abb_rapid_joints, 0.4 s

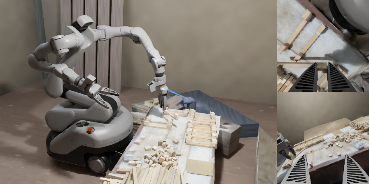R joints -123 15 14 -167 22 -31 10, 340 -268 224, 92 1 -40, -12 -94 -31, 119. L joints -46 10 123 -69 -15 11 -63, 585 43 92, 11 9 -99, -71 71 -2, 32. Camera 1011 -1675 849, -32 88 -34, 94 34 0
T_ROB_R: MoveAbsJ [-122.9,14.6,13.6,-166.7,22.2,-30.6,10.2], vmax, fine, tool0;
T_ROB_R: g_MoveTo 119.2;
T_ROB_L: MoveAbsJ [-46.2,9.8,122.9,-68.5,-14.9,10.9,-63.4], vmax, fine, tool0;
T_ROB_L: g_MoveTo 31.9;

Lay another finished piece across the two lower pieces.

T_ROB_L: MoveAbsJ [-46.8,6.8,127.1,-62.3,-0.4,-21.8,-54.5], vmax, fine, tool0;
T_ROB_L: g_MoveTo 17.8;
